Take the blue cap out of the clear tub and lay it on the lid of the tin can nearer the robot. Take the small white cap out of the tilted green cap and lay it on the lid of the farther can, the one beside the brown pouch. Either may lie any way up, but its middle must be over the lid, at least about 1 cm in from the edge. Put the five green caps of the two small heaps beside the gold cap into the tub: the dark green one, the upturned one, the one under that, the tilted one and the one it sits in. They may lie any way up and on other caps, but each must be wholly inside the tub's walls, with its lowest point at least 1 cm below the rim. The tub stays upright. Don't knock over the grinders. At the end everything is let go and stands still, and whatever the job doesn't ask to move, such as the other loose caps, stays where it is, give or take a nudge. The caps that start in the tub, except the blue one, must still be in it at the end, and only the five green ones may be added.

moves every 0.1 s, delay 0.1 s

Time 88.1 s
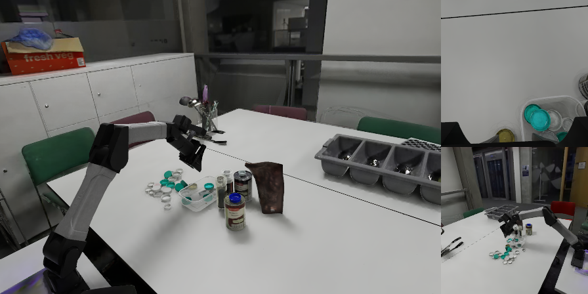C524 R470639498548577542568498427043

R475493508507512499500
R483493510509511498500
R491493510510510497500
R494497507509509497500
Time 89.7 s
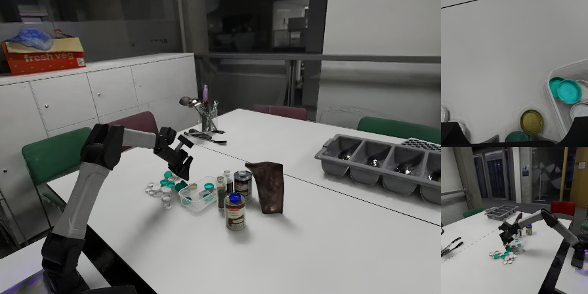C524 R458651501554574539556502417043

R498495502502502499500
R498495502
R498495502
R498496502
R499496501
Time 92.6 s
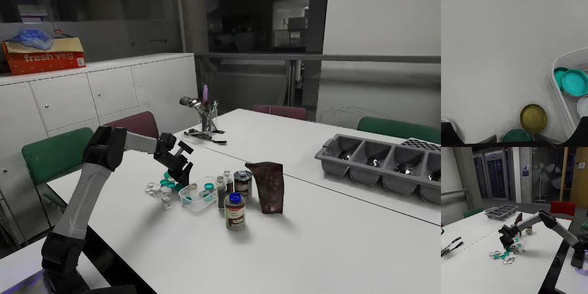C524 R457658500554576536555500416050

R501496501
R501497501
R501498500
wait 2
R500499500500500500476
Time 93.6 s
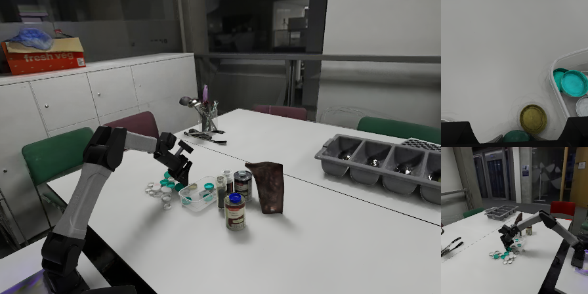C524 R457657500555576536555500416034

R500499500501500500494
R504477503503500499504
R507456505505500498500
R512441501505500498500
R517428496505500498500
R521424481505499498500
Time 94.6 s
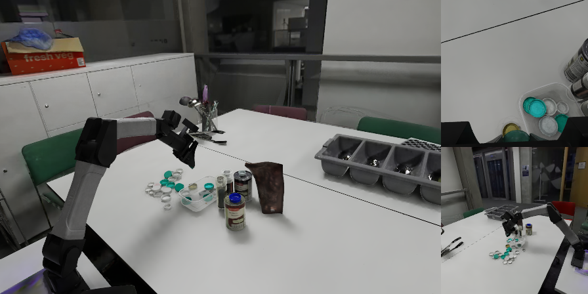C524 R469630493559571539552504415034

R508516470496496502500
R507525478498495502500
R509525483500496501500
R508521489502496500500
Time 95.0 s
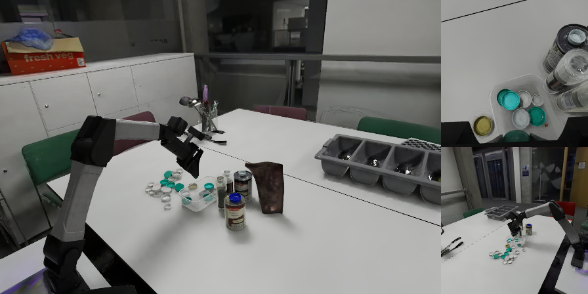C524 R472637481556576533552499415034

R508513496504497498500
R506509502505497498500
R504507505505497498500
R503507504504497498500
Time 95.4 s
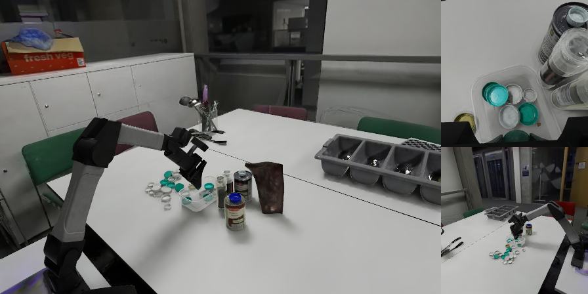C524 R474645476555577533553498415034

R502506503503498499500
R501508501502498500500
R500508502
R499512501
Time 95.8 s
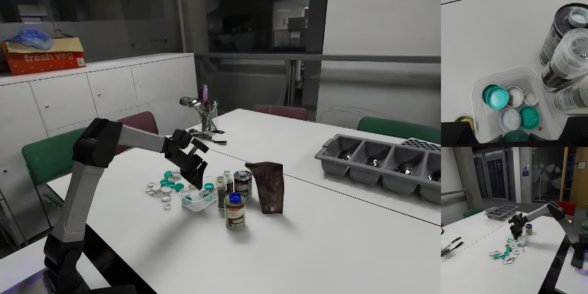C524 R475646477556575535553499415034

R498514500
R498516499
R499517499
R499515499
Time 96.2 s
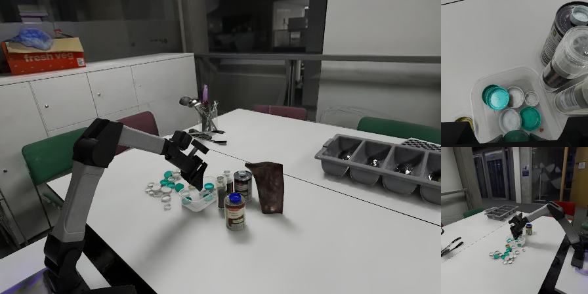C524 R475647477556575535553500416034

R498514500
R498513500
R497513499
R497514499498498502500
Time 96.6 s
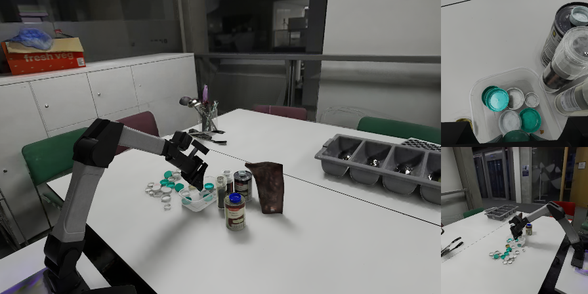C524 R476647477556574536553500415034

R497514499498498502500
R497512498498499502500
R497508498
R499502499
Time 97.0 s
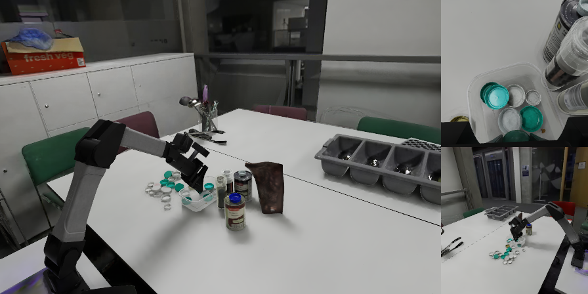C524 R475651477555576535554500416034

hold
R501498501
R501498501
R501498501
R501498501
R501498501
R501498501
R501498501
R501498501
R501498501501500500520
R501498501501500500520
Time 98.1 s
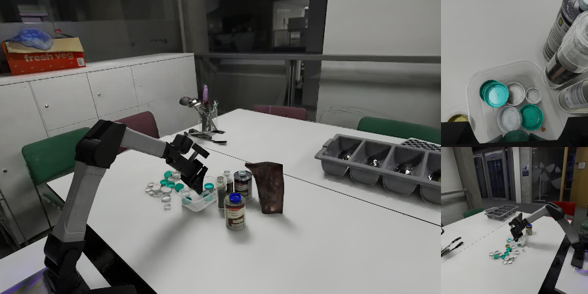C524 R475651477554576535555500416036

R501498501501500500515
R500498501
R500498501
R500498501
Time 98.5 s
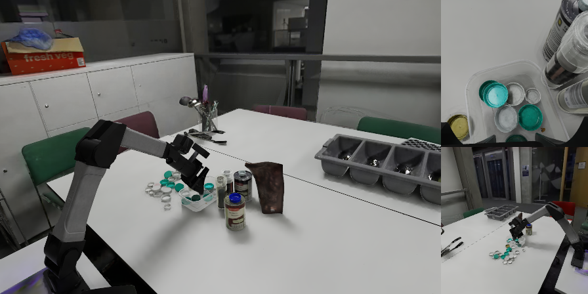C524 R475651476554576535554500416052

hold
R499477503502498498500
R498456505504497496500
R494445507503491496500
R490435509503485496500
R486439511501479497500
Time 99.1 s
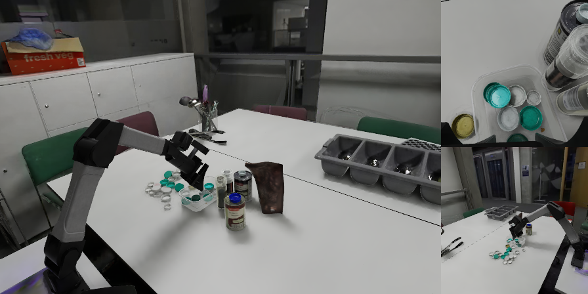C524 R475645478554575538558501418052

R481452510498475498500
R474468509495473499500
R469478508493472500500
R464484511493471500500
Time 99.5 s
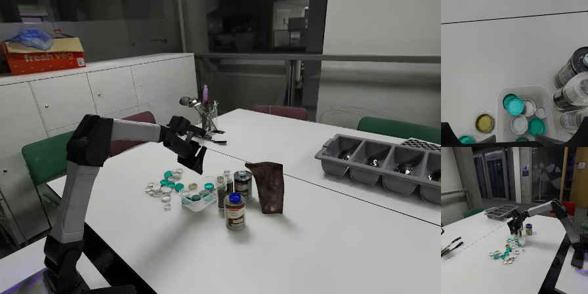C524 R473632482547572550573500432052

R462483516495471499500
R463489518496471499500
R464496518495471499500
R466506516495471499500
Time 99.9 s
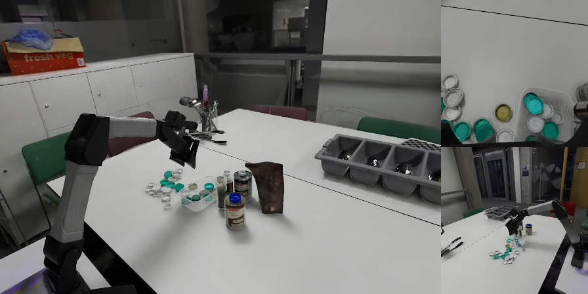C524 R465628488534574559588497453052

R469515515494472499500
R471534513492472501500
R474545511490473502500
R479539506491479502500
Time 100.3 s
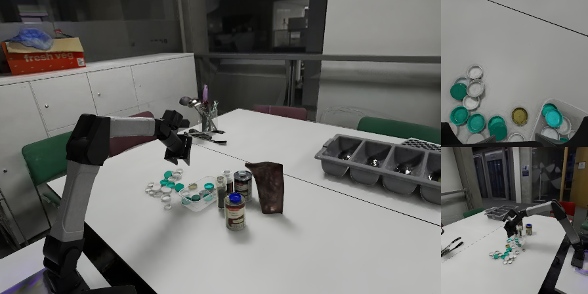C524 R458631493519575564597494477052

R482534503493482501500
R484526502495485501500
R486523504496486500500
R487525504496488501500
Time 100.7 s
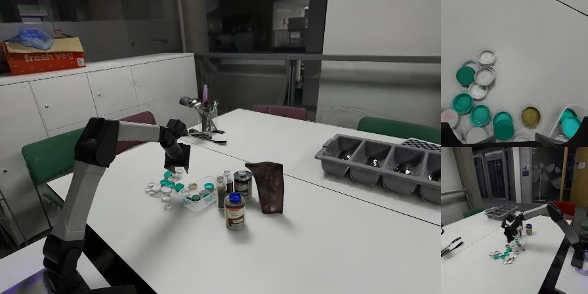C524 R455640494508579561600495493052

R488524503496490501500
R490519503498492500500
R491513504499494500500
R492512504499495500500
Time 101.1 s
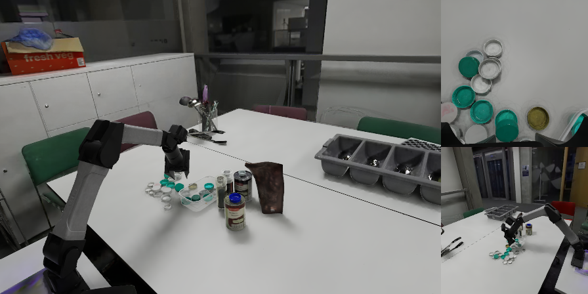C524 R453646494503580559600496501052

R492516502498496501500
R491519501497496501500
R491518500497497501500
R491514500498497501500
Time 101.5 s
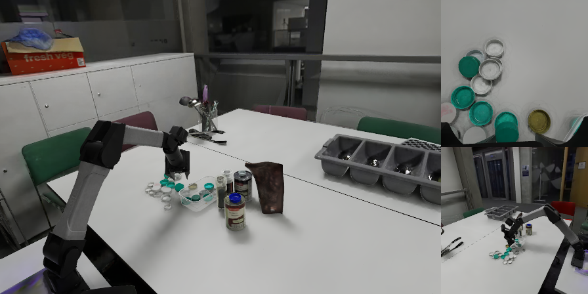C524 R453648495502580560600496503052

R492511501498497500500
R491511500498497500500
R491511499498498501500
R491511499498498501500
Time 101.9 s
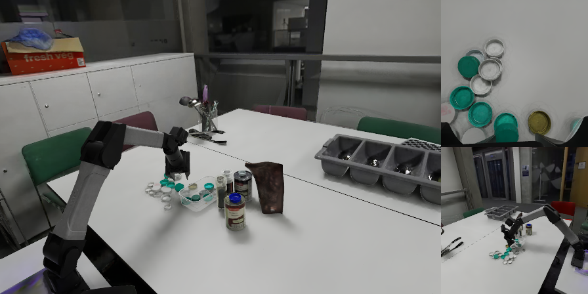C524 R454648495502580560600495503052

R491512498497498501500
R492511498497498501500
R494508498
R497505497
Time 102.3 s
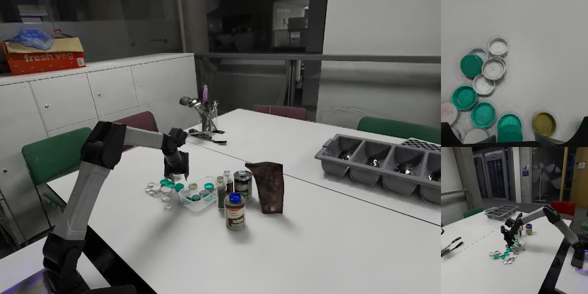C524 R452650495501581559600495505052

R500502497
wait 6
R500505498499500501500
R499510497498500501500
R498513496497500502500
R498513496
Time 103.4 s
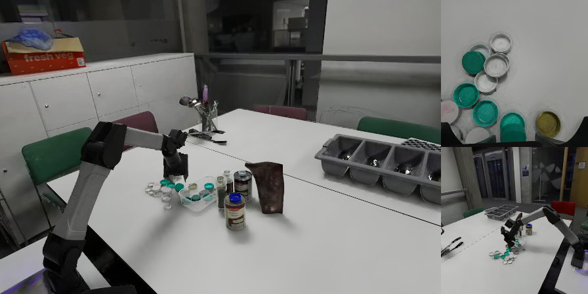C524 R451652495500582558600496506052

R499512496
R498511497
R499510498498500501500
R499509500
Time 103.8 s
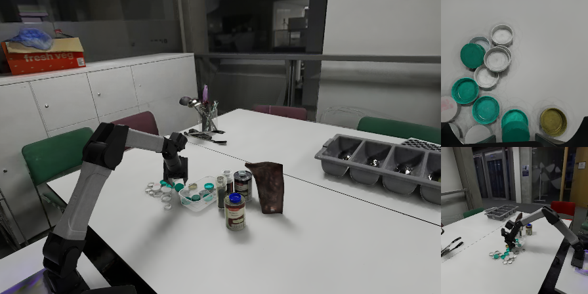C524 R450656493498583555600498506052

R501508501
R501505501500500500500
R501503502
R501502502
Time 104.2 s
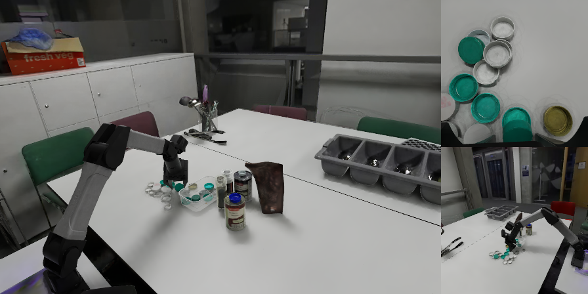C524 R450658492498584554600499506052

R501502502
R502502502
R502502502
R501502502
R501501502
R501499503
R502499503
R501499502
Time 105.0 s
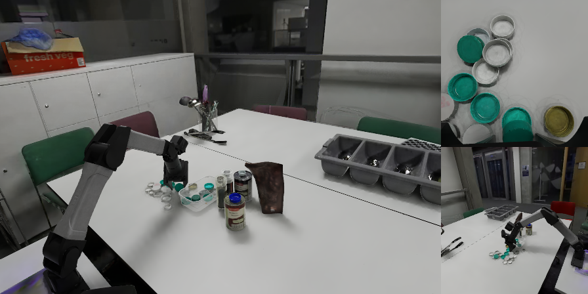C524 R450659492498584554600499506052

R501499502
hold
hold
hold
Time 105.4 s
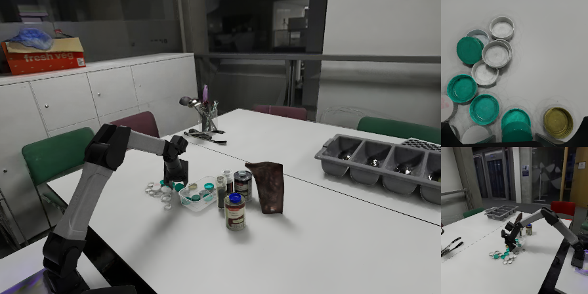C524 R450659493498584554600499506052

R500499500500500500476
R500499500500500500476
R500499500500500500487
R500499500500500500494
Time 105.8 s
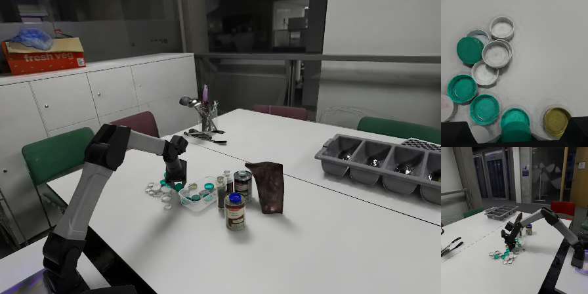C524 R450659493498584554600499506035

R500499500500500500494
R500499500500501500494
R503479501502501499504
R507459502504502498500
R512446500504506498500
R517435498503510499500
R528430493502517499500
